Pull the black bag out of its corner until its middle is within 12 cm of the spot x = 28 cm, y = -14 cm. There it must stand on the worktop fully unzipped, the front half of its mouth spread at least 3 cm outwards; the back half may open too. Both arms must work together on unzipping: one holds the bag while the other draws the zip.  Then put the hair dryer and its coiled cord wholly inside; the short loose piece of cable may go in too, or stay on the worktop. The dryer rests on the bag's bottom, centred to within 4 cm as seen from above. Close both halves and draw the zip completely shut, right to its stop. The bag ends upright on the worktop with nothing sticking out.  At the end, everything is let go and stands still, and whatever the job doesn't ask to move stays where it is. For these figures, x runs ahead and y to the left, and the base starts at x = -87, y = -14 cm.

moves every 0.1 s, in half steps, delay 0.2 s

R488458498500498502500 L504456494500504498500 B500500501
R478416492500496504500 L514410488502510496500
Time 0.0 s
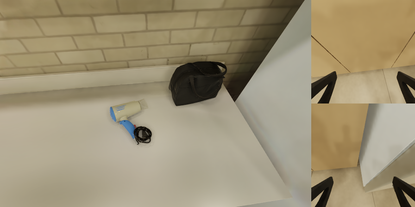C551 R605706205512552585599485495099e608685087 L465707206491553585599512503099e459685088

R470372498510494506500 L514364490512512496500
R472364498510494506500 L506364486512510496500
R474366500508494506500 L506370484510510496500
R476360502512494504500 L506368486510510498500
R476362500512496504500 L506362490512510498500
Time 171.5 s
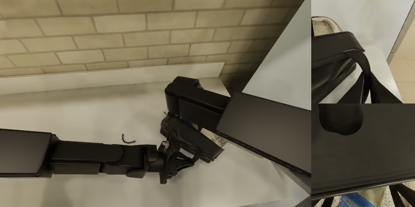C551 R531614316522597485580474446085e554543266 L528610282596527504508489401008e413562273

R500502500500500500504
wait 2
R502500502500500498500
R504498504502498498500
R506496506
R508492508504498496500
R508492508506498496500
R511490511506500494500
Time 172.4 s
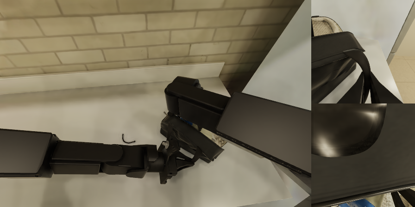C551 R531614316522597486580474447085e554543266 L528610282596527504508489401008e413562273

R510490509506500496500
R510490509
R510490509
R508490508
R508490508
R508490508
R506490504
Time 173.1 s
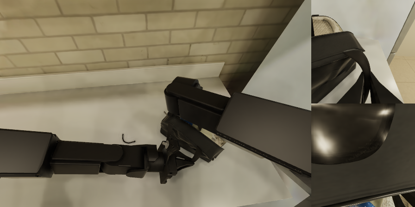C551 R531614316523596487581474447085e554543266 L528610282596527505508489401008e413562273

R506490504
R506492504
R504494502
R504494502
R504494502
R504496502
R502496500
R500496500
hold
hold
hold
R500496500
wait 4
R504492504
R508488506500500502500
R509486511
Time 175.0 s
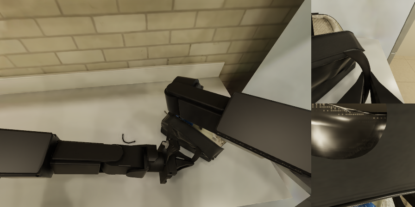C551 R532613317524596488581473447085e554542266 L528611282596527505508489401008e413562273

R509486511500502504500
R509486511
R511486511
R510490507
R504492502
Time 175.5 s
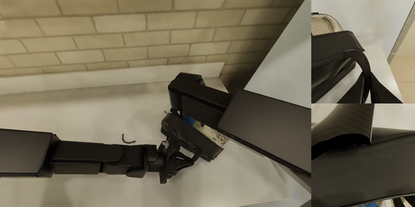C551 R534611319523597488581474448084e554542266 L528611282596527505508489401008e413562273

R502496500
R502496500
R500496500
R502496498
R500496498
R500496500
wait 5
R504494502
R510492507500502502500
R514490509
R516490509
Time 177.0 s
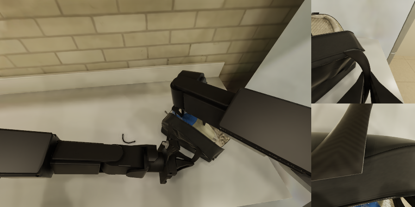C551 R535611320522597488581475447084e554541265 L528610282596527505508488401008e413562273

R512492507
R512494507
R514494507500502498500
R514494507500504498504
R510498503
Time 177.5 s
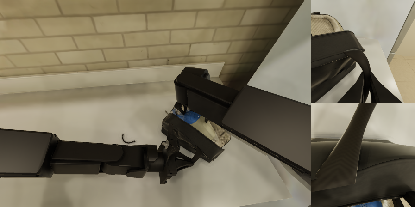C551 R537609322521597488581476446082e555541265 L528610282596527504508488401008e413562273

R504500500
hold
hold
R502500500500500498490
hold
hold
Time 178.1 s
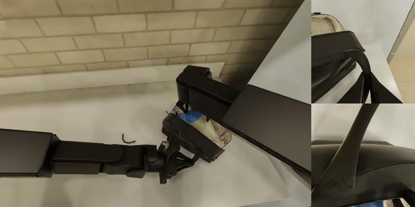C551 R539608322521597488580476445082e554541265 L528610282596527504508488401008e413562273

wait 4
R496498500498500498490
R494496502496500496490
R492494500496504498490
R486494497498508498490
R486490497
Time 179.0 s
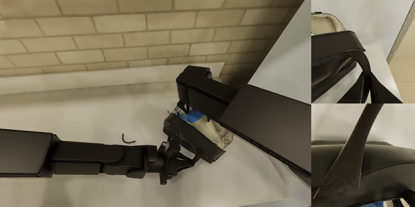C551 R540609322523596486579473444081e553540265 L528611281596527504507488401009e413562273

R486490497
R486490499
R486490499
R486490499
R486492499
R486492499
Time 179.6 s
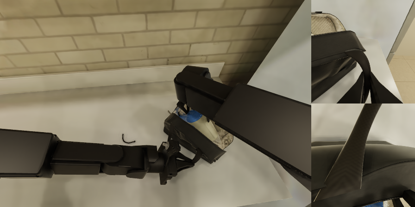C551 R540609322524596485576471442081e551540265 L528611281596527504507488401008e413562273

R488492499
R494494500
R496496500
hold
hold
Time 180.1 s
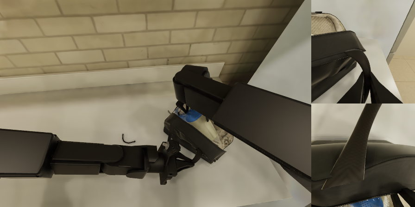C551 R539608322524596485576472442081e550539265 L528611281596527504507488401008e413562273

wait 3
R500494500
R500488500
R498486498500504500490
R498486498502508500490
R496492496502512498490
R494496492500514500490
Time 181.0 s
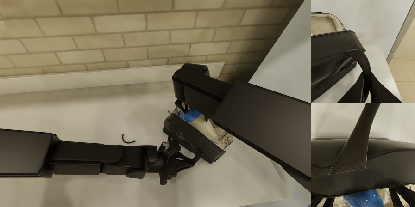C551 R537606322522596485576473441081e549538265 L528611281596527504507488401008e413562273

R496498496500508500490
R502496500
R506496500
R506496500
R506496500
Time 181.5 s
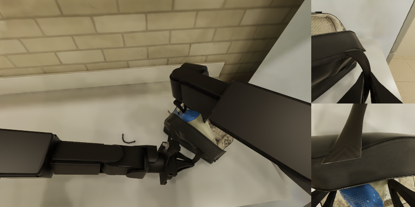C551 R536606321521596484572473436081e548538265 L528611281596527504507488401008e413562273

R506496500
R504498500
R504498500
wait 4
R500498496498508502490
R496496492496516506490
R497496490496516506490
R501496490496514506490
R500500492496506504490
hold
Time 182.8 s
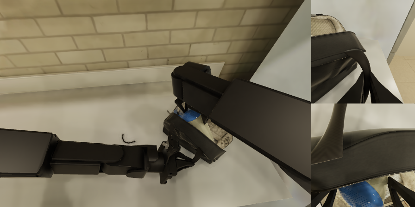C551 R535606319517597481567475430081e548537265 L528610282596527504508489401008e413562273

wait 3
R506500496
R508500494
R510500493
R511500491498498500490
R506498492
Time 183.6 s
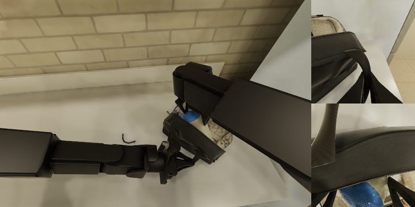C551 R536606318515597480566475429081e548537264 L528610282596527504508489401008e413562273

R502496496
R502496498
R502496498
R502496498
R500496500
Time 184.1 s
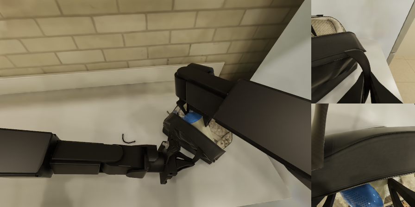C551 R536606317515597479566475429081e550537264 L528610282596527504508489401008e413562273

R500496500
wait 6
R500502500
R500506500502500502490
R500512498
R498516498
R496516498
R494514498e507514510
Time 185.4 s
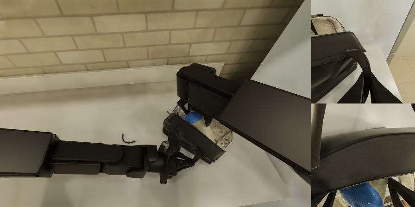C551 R537606317514597481566477429081e552537264 L528610282596527504508489401008e413562273

R496510498 L504494504
R494510498 L506492506
R494510496 L507490514
R494510498 L509488515
R498508500 L507490512
